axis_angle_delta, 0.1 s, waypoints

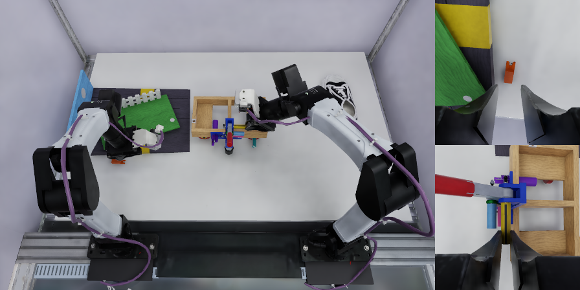R 314 -56 175, 12 77 -63, 99 -2 16, 11. L 277 338 69, 8 -14 -99, -99 -10 -7, 30. Camera -181 12 955, 48 2 -88, 1 -100 -2

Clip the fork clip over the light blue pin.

right position: 0.2 -0.1 0.1; rotation: 0.12 -0.84 0.52 0.5; gripper: 0.0
left position: 0.2 2.1 -0.8; rotation: 0.59 0.39 -0.71 8.8; gripper: 3.0
